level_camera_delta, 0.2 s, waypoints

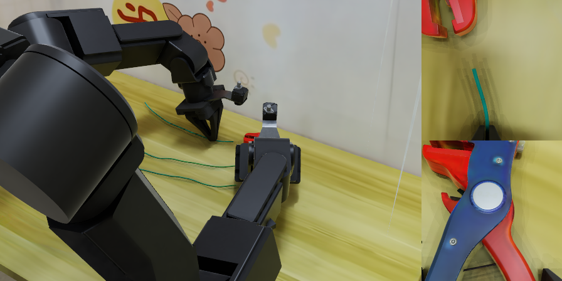R 106 719 933, 4 71 71, 100 0 -6, 71. L 3 719 1045, 27 95 -14, -44 -1 -90, 3. Camera 736, 0 57 82, 100 0 0

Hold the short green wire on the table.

R500500500500500500501 L500498502500501500497
